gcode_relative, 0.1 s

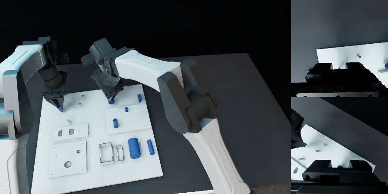R 459 39 46, 43 27 -86, 54 -84 0, 13. L 451 219 37, 18 -1 -98, -7 -100 -1, 7. Camera -115 0 707, 64 -10 -76, -15 -99 0

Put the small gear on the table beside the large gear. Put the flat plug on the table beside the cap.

T1 G91 G1 X0.6 Y-2.8 Z9.9 A0.1 B-0.1 C0.0 S0.0
T2 G91 G1 X-1.1 Y2.9 Z9.1 A0.0 B0.0 C0.0 S0.0
